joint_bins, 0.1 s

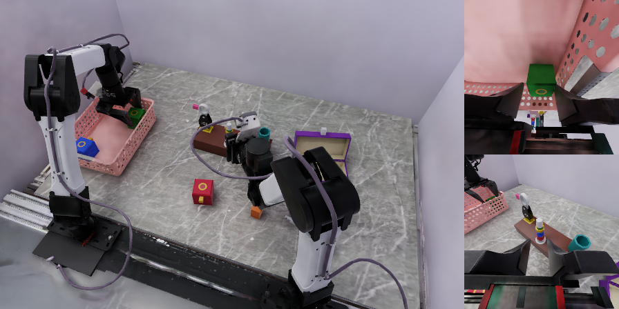R joints 40 102 35 62 0 1, 357 -10 118, 77 63 -10, 63 -77 -1, 39. L joints 15 122 98 -64 0 -81, 404 376 52, 2 0 -100, 100 9 3, 72. Camera -211 -204 799, 59 21 -78, 33 -95 -1

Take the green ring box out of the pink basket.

128 128 128 128 128 128 114 128 128 126 129 128 128 209
